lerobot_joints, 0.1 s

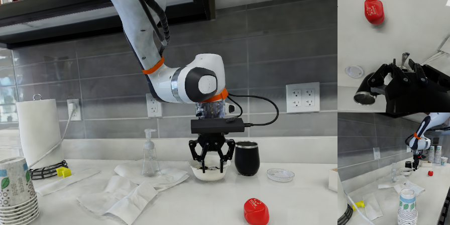R joints -5 24 -9 -119 10 146 -41, 584 -142 74, 6 2 -100, -33 94 0, 46. Camera -14 -311 328, 88 45 -11, 45 -89 -7
{"j1.pos": -5.2, "j2.pos": 23.9, "j3.pos": -9.2, "j4.pos": -119.0, "j5.pos": 9.7, "j6.pos": 145.5, "j7.pos": -40.8, "grip.pos": 55}

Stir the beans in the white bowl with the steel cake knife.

{"j1.pos": -5.5, "j2.pos": 23.8, "j3.pos": -8.7, "j4.pos": -119.1, "j5.pos": 9.9, "j6.pos": 145.6, "j7.pos": -40.9, "grip.pos": 55}
